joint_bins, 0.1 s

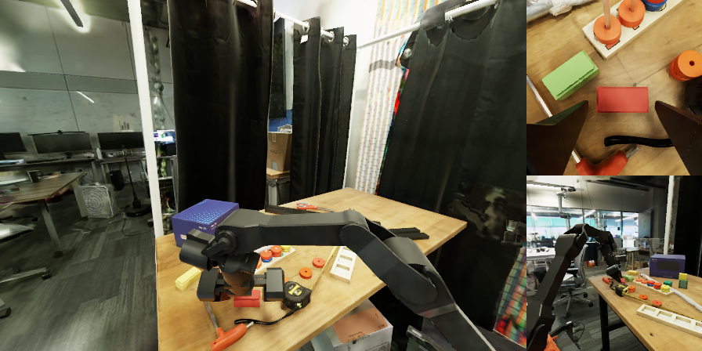R joints 35 131 121 -73 25 72, 430 208 30, 33 -29 -90, -63 -77 2, 80. Camera 97 392 429, 78 -58 -25, -60 -80 -3

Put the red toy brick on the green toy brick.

127 128 126 131 128 127 235
